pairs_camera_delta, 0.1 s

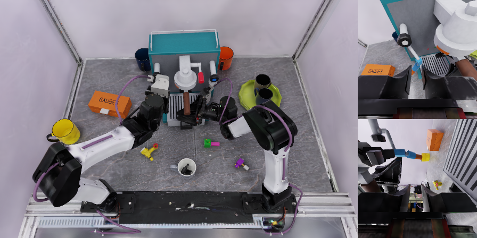R 4 -18 943, -97 -21 14, 2 50 87, 32. L -69 -92 913, 13 -71 69, 98 17 -1, 26. Camera 952, -2 -49 -87

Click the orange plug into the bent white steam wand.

R: position x=+0 y=+0 z=+0 rotation rx=+0.1 ry=+0.0 rz=+0.0 grip=+1 | L: position x=+1 y=+6 z=+6 rotation rx=+1.3 ry=-0.6 rz=-4.8 grip=-1
